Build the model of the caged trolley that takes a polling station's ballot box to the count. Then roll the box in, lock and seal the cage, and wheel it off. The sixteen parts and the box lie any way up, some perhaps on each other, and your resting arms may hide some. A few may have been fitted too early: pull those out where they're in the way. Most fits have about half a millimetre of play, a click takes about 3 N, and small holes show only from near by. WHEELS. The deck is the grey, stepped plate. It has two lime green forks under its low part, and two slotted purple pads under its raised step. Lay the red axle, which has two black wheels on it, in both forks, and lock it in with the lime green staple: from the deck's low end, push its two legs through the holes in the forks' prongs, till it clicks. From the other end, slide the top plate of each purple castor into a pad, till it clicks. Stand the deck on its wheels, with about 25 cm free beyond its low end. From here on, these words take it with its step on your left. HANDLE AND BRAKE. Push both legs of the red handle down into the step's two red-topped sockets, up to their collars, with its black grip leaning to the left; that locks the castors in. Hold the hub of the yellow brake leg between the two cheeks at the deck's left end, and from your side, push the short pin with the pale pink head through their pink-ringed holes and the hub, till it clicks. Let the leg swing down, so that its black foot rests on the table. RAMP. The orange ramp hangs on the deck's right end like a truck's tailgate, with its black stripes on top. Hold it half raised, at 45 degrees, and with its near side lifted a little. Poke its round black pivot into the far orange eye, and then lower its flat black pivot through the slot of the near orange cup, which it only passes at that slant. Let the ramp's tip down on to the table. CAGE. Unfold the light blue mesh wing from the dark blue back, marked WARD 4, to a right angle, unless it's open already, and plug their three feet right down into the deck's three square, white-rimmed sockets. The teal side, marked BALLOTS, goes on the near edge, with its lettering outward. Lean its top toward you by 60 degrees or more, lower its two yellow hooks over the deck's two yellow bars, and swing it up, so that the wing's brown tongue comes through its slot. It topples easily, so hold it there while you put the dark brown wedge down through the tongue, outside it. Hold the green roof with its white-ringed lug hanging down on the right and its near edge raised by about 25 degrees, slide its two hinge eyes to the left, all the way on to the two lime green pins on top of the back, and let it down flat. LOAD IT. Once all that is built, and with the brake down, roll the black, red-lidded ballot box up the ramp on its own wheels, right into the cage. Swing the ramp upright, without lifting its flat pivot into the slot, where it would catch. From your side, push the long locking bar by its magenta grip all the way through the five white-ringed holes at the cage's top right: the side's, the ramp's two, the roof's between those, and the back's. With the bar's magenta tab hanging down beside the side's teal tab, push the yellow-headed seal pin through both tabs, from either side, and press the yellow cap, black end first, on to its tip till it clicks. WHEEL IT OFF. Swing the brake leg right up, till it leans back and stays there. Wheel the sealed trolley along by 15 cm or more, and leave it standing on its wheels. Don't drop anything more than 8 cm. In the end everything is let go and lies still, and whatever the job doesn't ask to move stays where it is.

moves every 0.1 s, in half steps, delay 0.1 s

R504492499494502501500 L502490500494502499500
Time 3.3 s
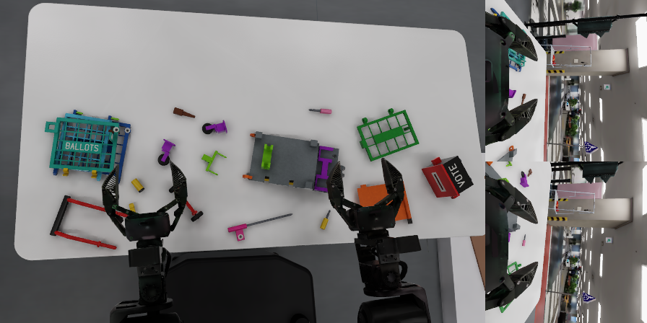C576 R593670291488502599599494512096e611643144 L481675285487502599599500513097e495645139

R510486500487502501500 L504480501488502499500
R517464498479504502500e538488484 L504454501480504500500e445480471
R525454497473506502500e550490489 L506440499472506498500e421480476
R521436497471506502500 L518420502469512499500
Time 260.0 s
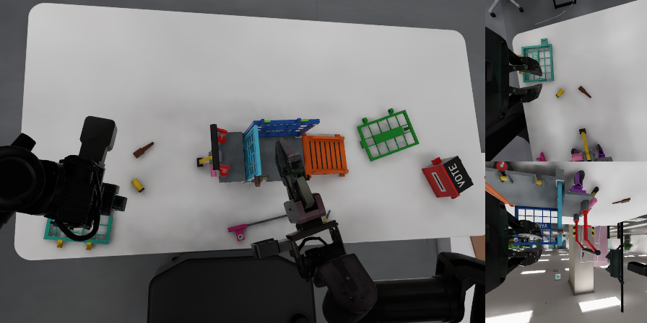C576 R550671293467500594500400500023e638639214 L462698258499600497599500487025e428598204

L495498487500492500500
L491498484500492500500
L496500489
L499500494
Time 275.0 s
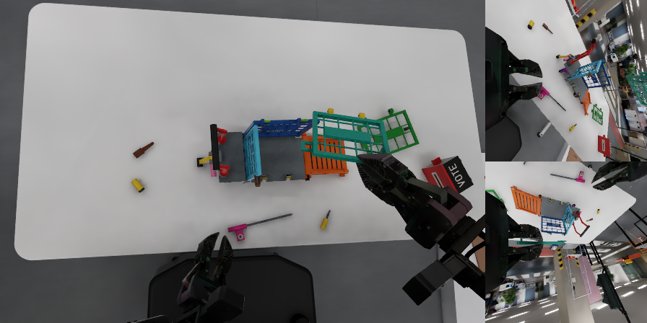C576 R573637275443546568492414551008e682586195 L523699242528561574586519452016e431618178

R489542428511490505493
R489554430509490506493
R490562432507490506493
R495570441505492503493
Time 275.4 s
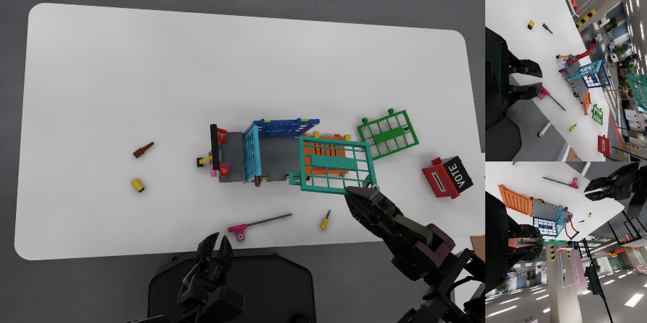C576 R569642263435535568493408540008e683585190 L523699242528561574586519452016e431618178

R494574445505494505493
R493574449507494506493
R494578454505494503493
R495580460505494503493
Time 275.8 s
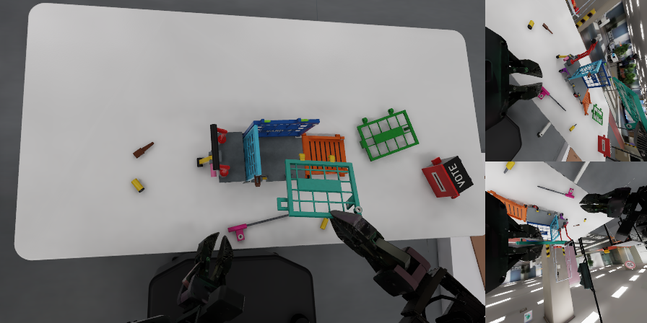C576 R567655254431527567494406533008e682593188 L523699242528561574586519452016e431618178

R496578462507494504493
R497580467507494504493
R497580469505494503493
R498580473505494503493
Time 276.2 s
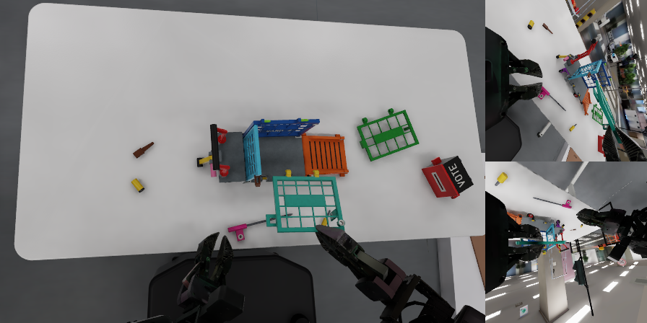C576 R566668248427520565497404526008e679604186 L523699242528561574586519452016e431618178

R497578479506496501493
R497570485504496501493e477550485
R494558488503496503493e479542485
R501540496
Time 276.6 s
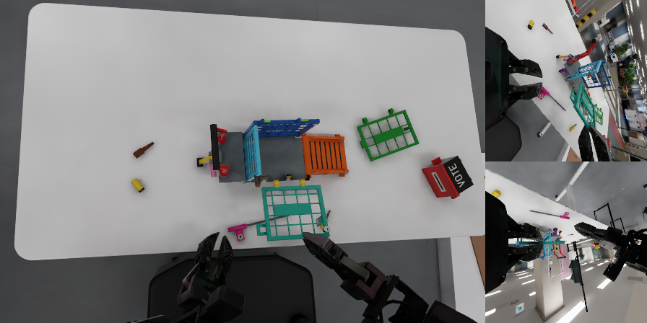C576 R564681245424516563498403522008e675613184 L523699242528561574586519452016e431618178

R497530503
R494522509502500500493
R495518515
R497514514
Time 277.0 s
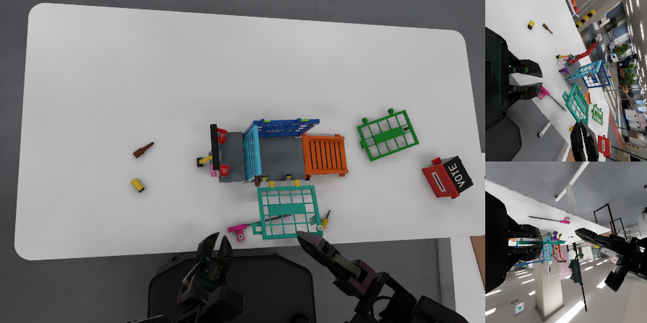C576 R563686246424515563498402522008e673617184 L523699242528561574586519452016e431618178

R497512512502498500493
R495508511
R497504516
R495504515
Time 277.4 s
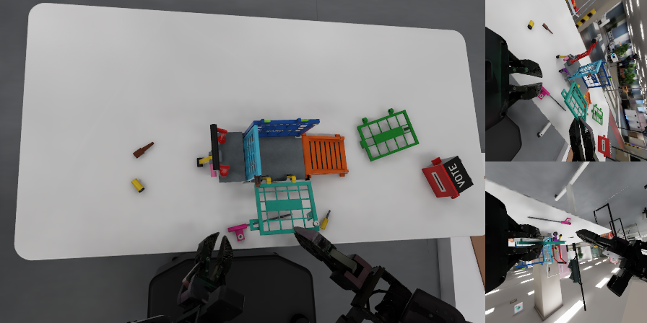C576 R562688249423515562499402521008e671619185 L523699242528561574586519452016e431618178

R497504512
R501502506
hold
hold
